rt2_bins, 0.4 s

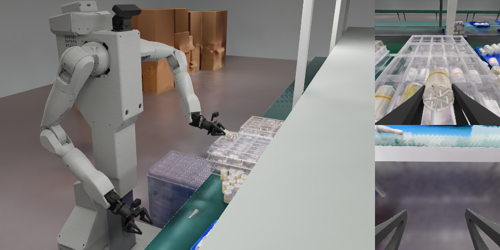R 347 -262 -53, 92 -3 -39, -3 -100 1, 89. L 477 452 192, 97 -5 -22, -4 -100 1, 39. Base. Camera 1112 -1405 955, -40 85 -34, 90 43 0

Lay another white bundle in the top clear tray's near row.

0 128 128 128 128 128 128 2 133 128 121 128 126 129 177 128 128 128
